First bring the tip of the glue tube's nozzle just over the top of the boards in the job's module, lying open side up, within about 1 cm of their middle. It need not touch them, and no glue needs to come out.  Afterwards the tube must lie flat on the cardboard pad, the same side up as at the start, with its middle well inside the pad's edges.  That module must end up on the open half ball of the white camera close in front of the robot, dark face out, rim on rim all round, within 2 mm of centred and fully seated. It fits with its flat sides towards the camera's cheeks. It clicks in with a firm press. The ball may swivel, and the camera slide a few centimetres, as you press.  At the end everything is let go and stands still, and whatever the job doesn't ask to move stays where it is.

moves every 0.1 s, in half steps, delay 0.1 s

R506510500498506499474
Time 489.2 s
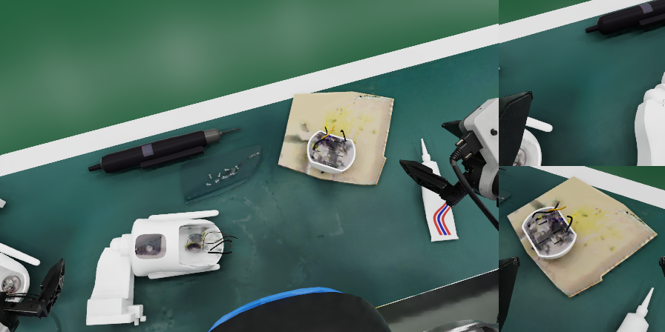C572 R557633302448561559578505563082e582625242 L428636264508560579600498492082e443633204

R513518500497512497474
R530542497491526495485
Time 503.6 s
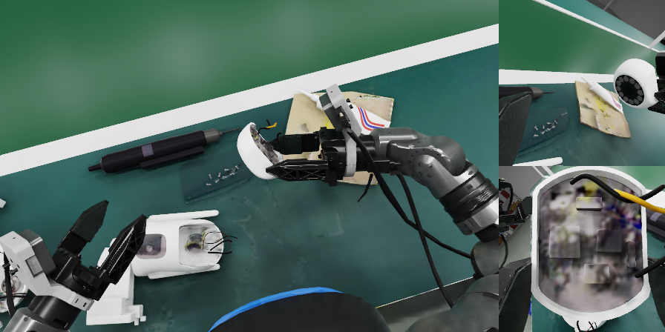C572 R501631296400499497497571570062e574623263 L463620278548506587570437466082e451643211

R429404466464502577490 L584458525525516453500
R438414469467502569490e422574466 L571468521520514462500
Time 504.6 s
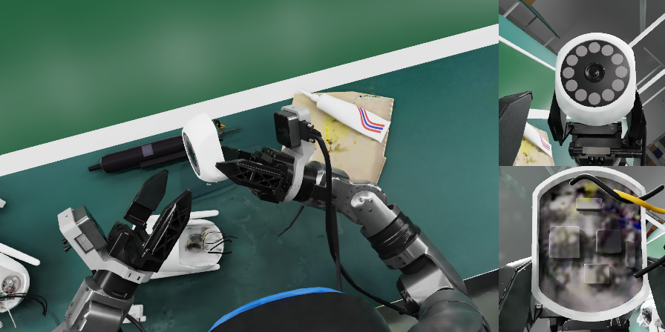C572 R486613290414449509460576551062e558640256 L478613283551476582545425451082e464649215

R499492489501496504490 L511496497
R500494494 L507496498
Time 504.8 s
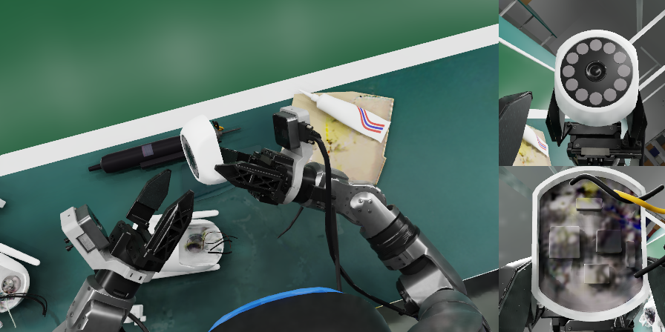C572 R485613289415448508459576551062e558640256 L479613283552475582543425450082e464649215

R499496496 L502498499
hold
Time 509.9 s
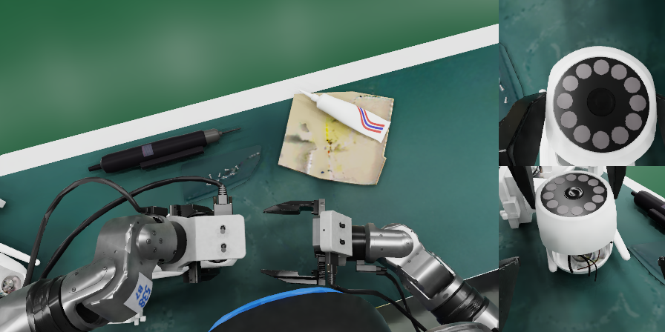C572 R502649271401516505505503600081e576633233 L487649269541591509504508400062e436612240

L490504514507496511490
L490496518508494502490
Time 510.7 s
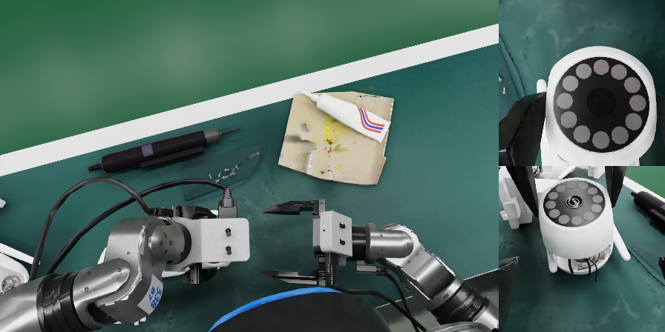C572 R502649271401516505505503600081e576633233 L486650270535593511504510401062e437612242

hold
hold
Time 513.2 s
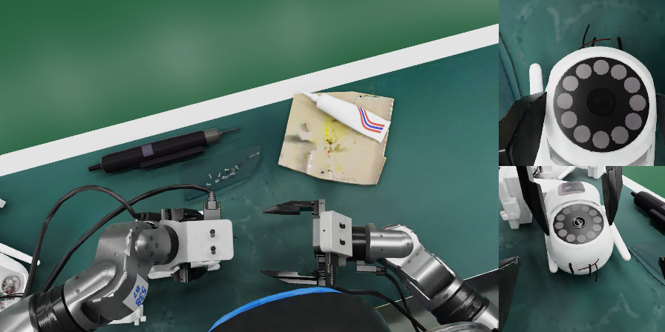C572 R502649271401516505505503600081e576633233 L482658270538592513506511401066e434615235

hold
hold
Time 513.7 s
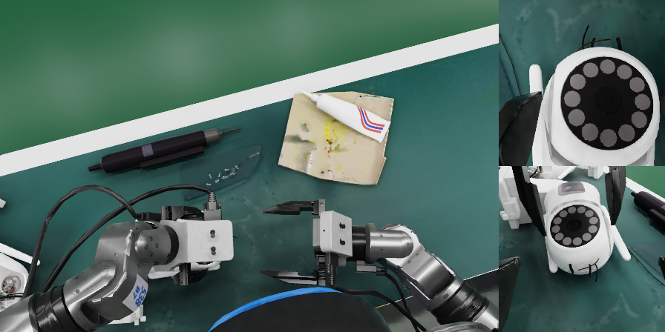C572 R502649271401516505505503600081e576633233 L482658270538592512505511401070e434615235

L504472499
L507470498500498500500
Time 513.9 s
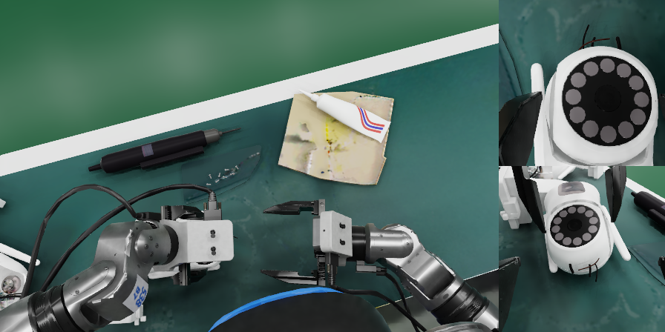C572 R502649271401516505505503600081e576633233 L482656270537592513505512401070e434614235

L505476497500498500466
L507484498498498499466
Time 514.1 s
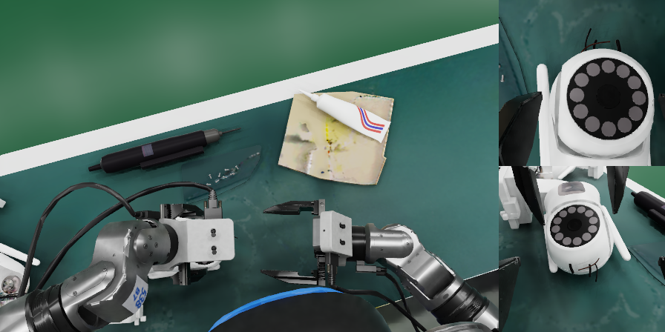C572 R502649271401516505505503600081e576633233 L482654270537592513506512401063e434613236

L504494499499500498480
hold
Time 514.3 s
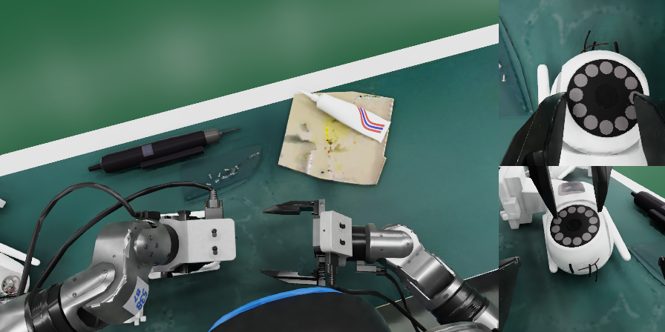C572 R502649271401516505505503600081e576633233 L482653270537592513506512401037e435613236

L498508499
L495516503
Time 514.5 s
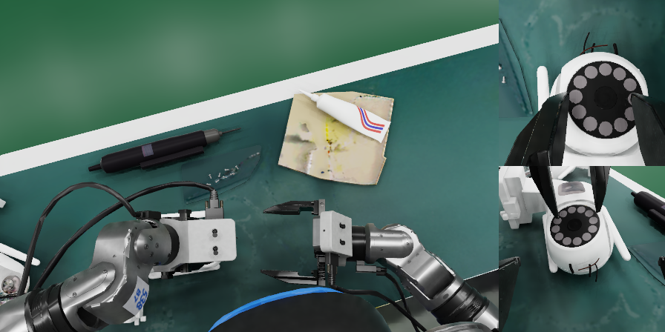C572 R502649271401516505505503600081e576633233 L482653270537592513506512401037e435613236

L493520504
L492520506
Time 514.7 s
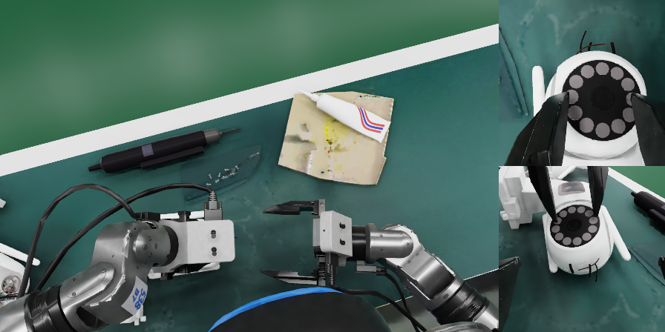C572 R502649271401516505505503600081e576633233 L482655270538592512506511401037e434613235

L490518505
L491518502
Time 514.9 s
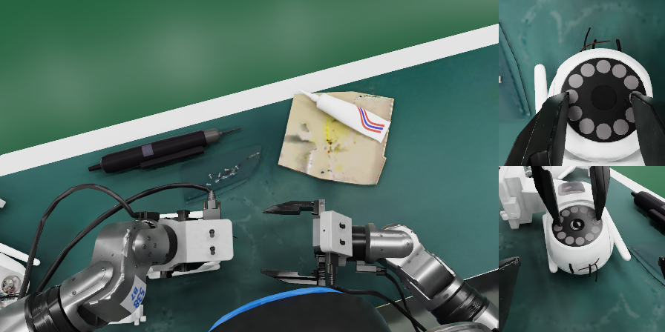C572 R502649271401516505505503600081e576633233 L482656271538591513505513401037e434614235

L492516500
L496508501
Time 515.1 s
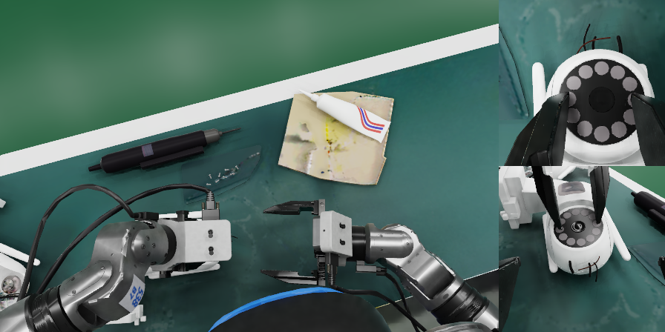C572 R502649271401516505505503600081e576633233 L481657270538591513505512401037e434614234

L496508499
L496508499
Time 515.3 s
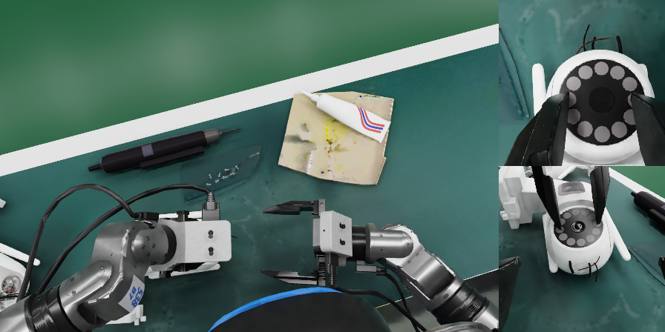C572 R502649271401516505505503600081e576633233 L481657270538591513504512401037e434614234

L496506499
L496506499
L496508499
L496508501
L496508501
L496506499
L496506499
L496506499
L496508501
L498492499
L501476498
L510440495498496501540
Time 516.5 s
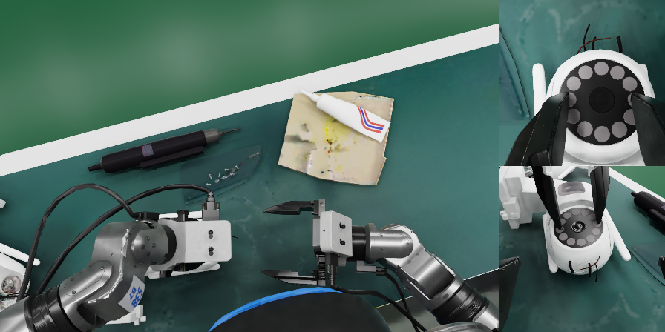C572 R502649271401516505505503600081e576633233 L481656271537592513506512401037e434613235

L519412493498500499540
L519420491498500499531
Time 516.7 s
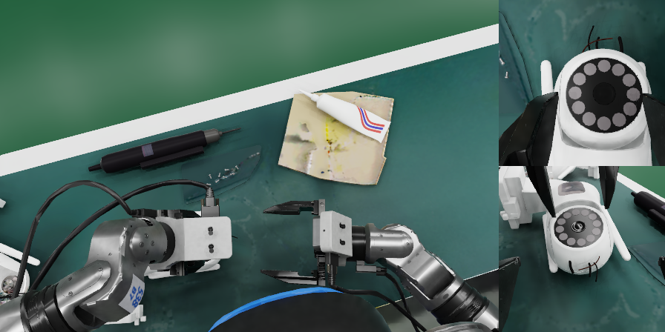C572 R502649271401516505505503600081e576633233 L482648271536592514505513401069e434610237

L514442489496498499512
L509472492
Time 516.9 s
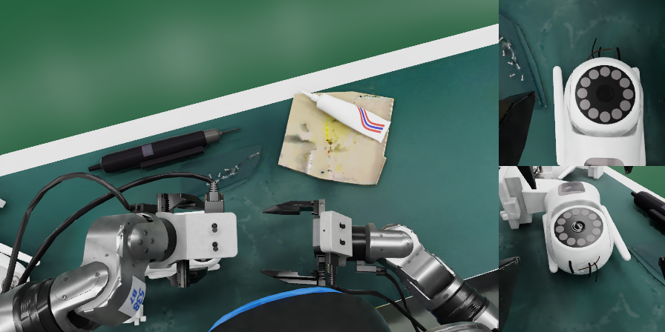C572 R502649271401516505505503600081e576633233 L483643270536592514505513401080e435608240

L503488497
L502496499
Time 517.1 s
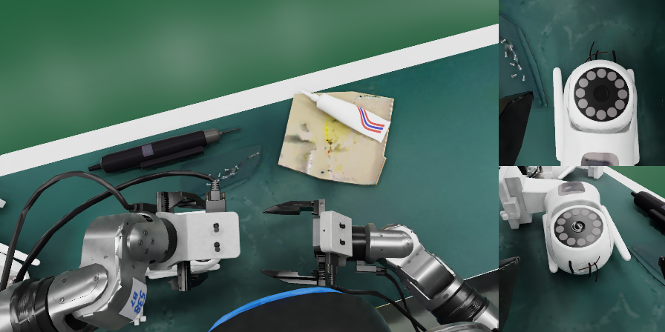C572 R502649271401516505505503600081e576633233 L483641270536592514506512401081e435607240

L502496499
hold
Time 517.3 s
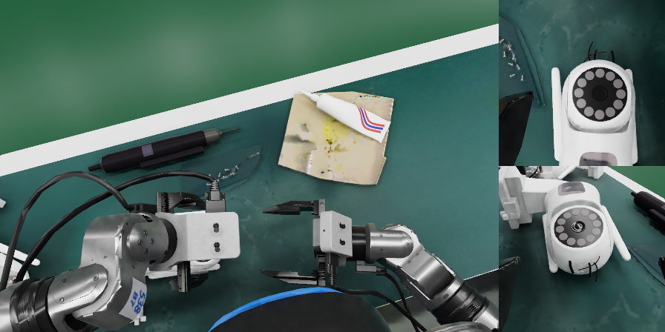C572 R502649271401516505505503600081e576633233 L483641270536592513506512401081e435607240

hold
hold
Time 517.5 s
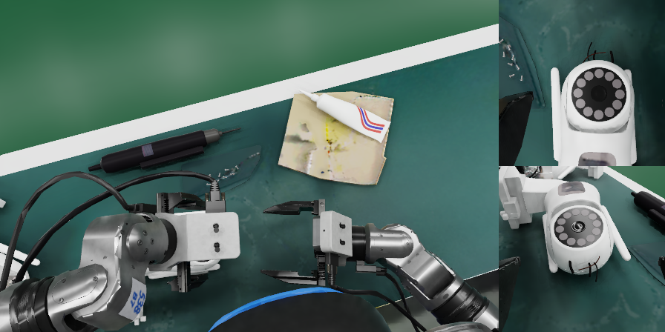C572 R502649271401516505505503600081e576633233 L484641269536592513506512401081e435607240

hold
hold
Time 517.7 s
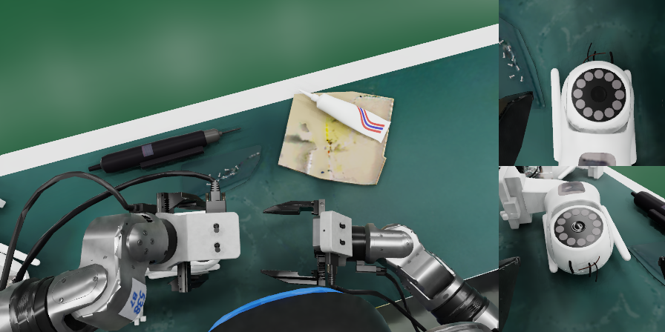C572 R502649271401516505505503600081e576633233 L484641269537592513506512401081e435607241

hold
hold
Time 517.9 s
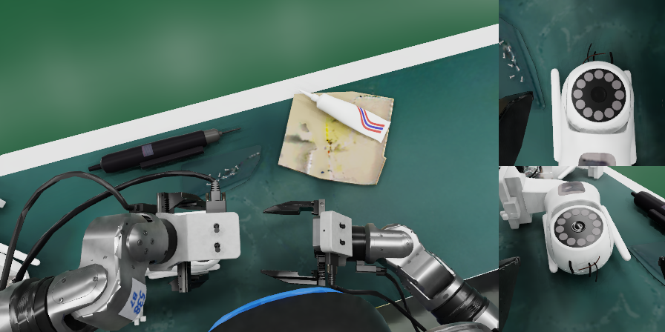C572 R502649271401516505505503600081e576633233 L484641269537592513506512401081e435607241

hold
hold
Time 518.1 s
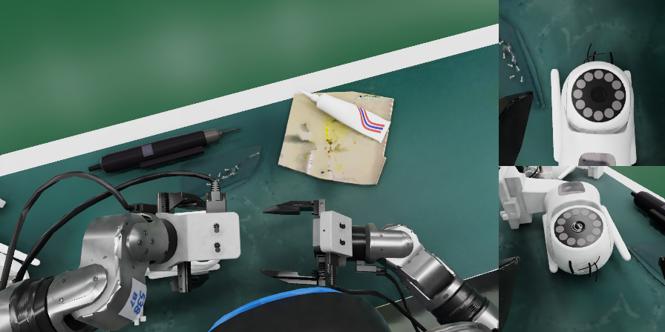C572 R502649271401516505505503600081e576633233 L484641269537592513506512401081e435607241

hold
hold
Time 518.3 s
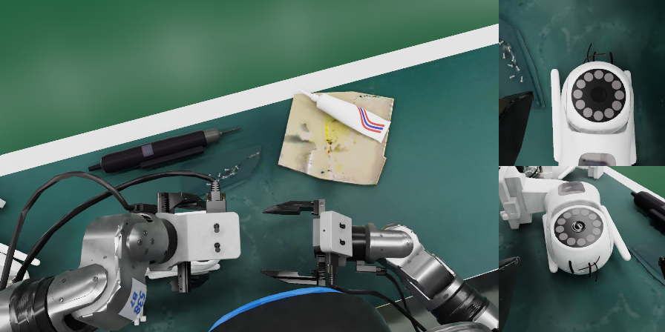C572 R502649271401516505505503600081e576633233 L484641269537592513506512401081e435607241

hold
hold
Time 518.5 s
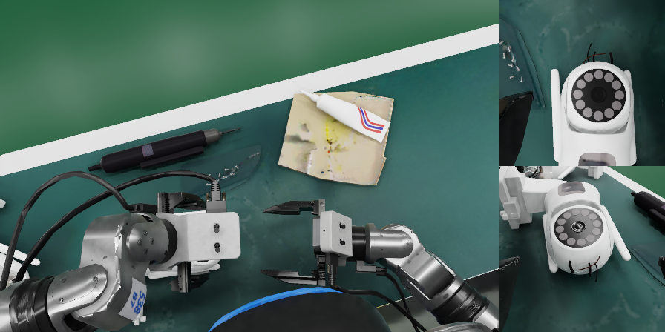C572 R502649271401516505505503600081e576633233 L484641269537592513506512401081e435607241

hold
hold
